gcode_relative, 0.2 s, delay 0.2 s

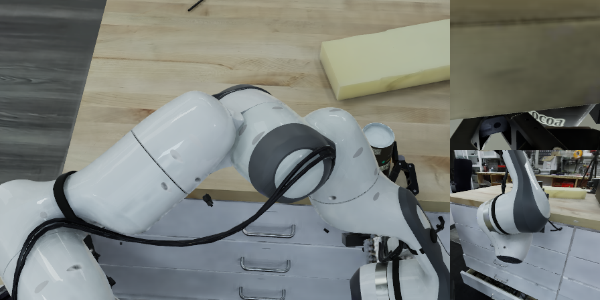R 616 -154 252, 69 63 36, -68 73 1, 73. Camera -206 -460 1298, 48 39 -79, 63 -78 0

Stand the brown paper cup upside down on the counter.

G91 G1 X0.3 Y0.3 Z0.2 A-0.1 B0.0 C0.1 S72.3
